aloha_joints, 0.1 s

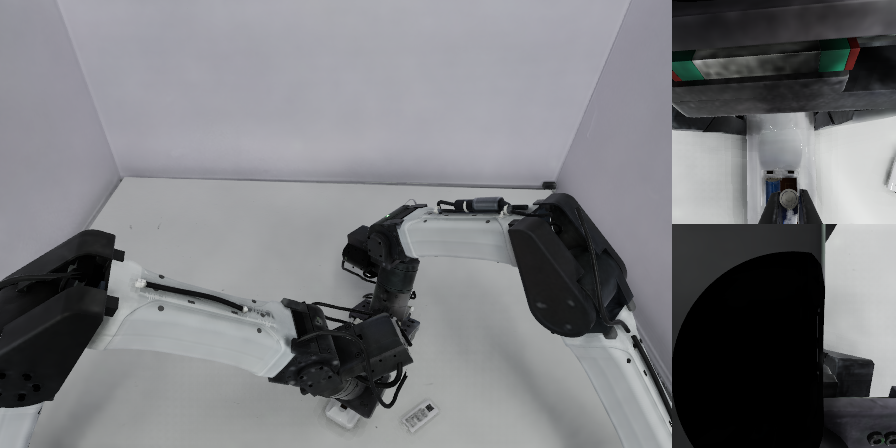R joints 44 135 103 -68 -25 73, 241 -65 15, -42 19 -89, 50 86 -5, 50. L joints -73 120 83 -30 -20 -38, 191 -40 44, 42 -25 -87, -53 -85 -1, 9. Camera -165 1 671, 76 0 -66, 1 -100 2
[-1.282, 2.091, 1.447, -0.520, -0.342, -0.665, 0.09, 0.774, 2.364, 1.806, -1.194, -0.436, 1.272, 0.53]

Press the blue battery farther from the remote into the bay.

[-1.303, 2.068, 1.400, -0.512, -0.348, -0.690, 0.01, 0.774, 2.364, 1.806, -1.194, -0.435, 1.271, 0.42]
